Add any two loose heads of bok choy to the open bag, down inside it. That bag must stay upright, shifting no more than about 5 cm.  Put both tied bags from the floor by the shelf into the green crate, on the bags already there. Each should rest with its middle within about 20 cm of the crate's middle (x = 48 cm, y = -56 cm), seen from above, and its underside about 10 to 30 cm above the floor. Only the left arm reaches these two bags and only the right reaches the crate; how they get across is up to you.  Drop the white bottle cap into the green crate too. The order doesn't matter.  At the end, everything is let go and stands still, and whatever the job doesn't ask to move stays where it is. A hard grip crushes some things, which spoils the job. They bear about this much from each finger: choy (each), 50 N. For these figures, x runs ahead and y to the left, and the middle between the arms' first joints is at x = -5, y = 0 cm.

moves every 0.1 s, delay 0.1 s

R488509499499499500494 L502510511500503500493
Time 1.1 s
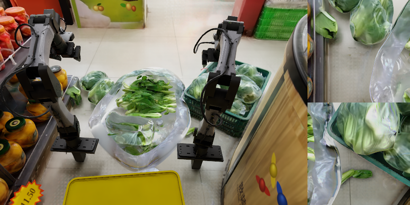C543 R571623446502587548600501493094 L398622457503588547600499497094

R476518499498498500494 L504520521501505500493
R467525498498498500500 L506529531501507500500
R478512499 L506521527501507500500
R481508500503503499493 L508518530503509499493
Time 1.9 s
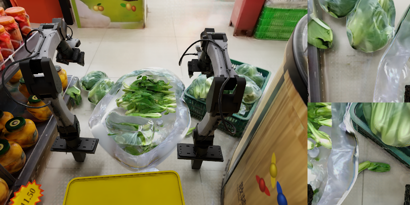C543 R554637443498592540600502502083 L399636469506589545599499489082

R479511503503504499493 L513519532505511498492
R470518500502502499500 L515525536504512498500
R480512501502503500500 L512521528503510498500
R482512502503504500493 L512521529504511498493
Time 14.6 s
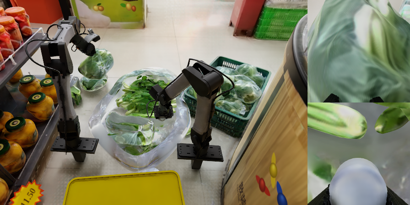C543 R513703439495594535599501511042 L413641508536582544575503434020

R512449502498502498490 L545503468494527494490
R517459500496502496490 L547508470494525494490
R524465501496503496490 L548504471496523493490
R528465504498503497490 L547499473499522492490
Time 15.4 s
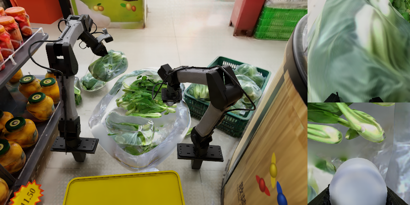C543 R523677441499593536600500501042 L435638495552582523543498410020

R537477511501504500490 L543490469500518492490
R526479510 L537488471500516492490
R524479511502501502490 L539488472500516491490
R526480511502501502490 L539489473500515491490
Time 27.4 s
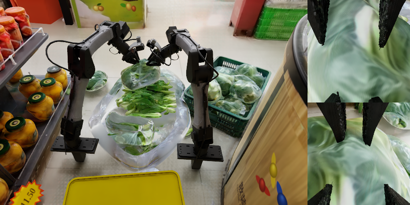C543 R491640480418557504507503600046 L481642480564576494496496400019

R497503495 L502498499
R498502496 L503497499
R499502497500500498493 L503497500
R500502497499500498493 L504497500
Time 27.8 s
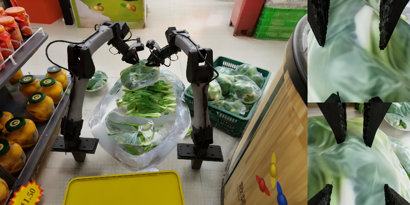C543 R490640480418557504506502600044 L481642479564577494496496400019

R501502498499500498487 L503497500
R502502499499500498487 L503497501
R503501500499501499487 L503497500
R503501501499501499487 L503498500
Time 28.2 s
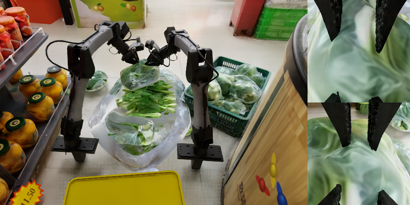C543 R489640479418557504506502600028 L480642480564577494496496400019

R503501501499501499487 L503498501
R503501500499500499487 L503498501
R503501500499500499488 L503498501
R503501500499500499488 L503498501
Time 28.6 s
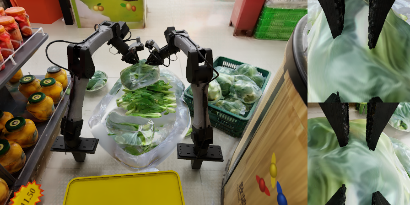C543 R489640479418558504506502600020 L480642479564576494495496400019

R503501500499500499489 L503498501
R503501500499500499493 L502498501
R503501500499500499493 L502498501
R503501500499500499493 L503498501
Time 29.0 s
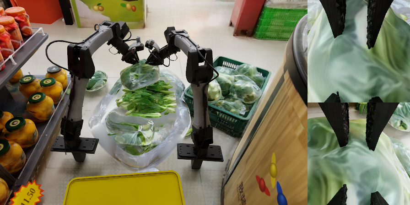C543 R489640479418558504506502600019 L480642479564576494495496400019

R503501500 L503498500
R503501500 L503498500
R503501500 L502498501
R503501500 L502498500
R503501500 L503498500
R503501500 L503498500
R503501500 L502498500
R503501500 L502498500
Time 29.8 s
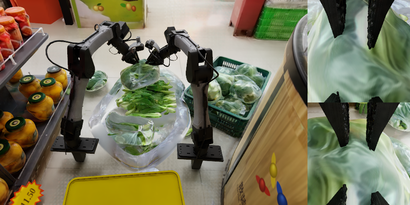C543 R489640480418558504506501600020 L481642480564576494495496400019

R503491500 L502498500500500499536
R503481499 L502498499499500499536
R514475500499505500490 L485495499500500501523
R520455501503508508490 L460511498496498512500
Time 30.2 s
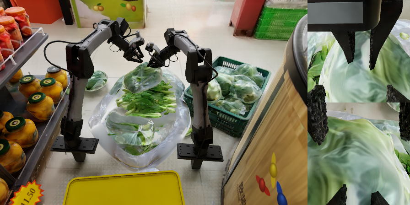C543 R494648479428570502511508599020 L485629480577564498493505400053

R525437504509511514490 L446525499492497517500
R520432503510509517490 L448536500490496520500
R510429503513505518490 L460545493487498521500
R510425504515506518490 L459550492485495522500
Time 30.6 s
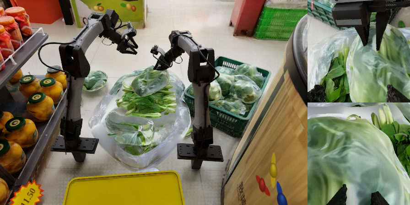C543 R503648480432573508523511597020 L476622484579561504497511401053

R516426503515508518490 L451549495485492522500
R510429501514506518490 L454550495485492522500
R519427505515509517490 L446552498484490522500
R511430506516506516490 L456556495483492522500
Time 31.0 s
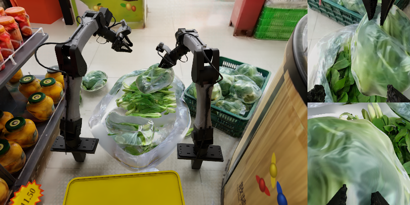C543 R510645479433573514532511594020 L468620486579560510503512401053

R516431506516508516490 L450561498481490522500
R509435504516505516490 L458561496481492522500
R516434505517507515490 L450561499481489522500
R522432508518509514490 L446561500482488522500
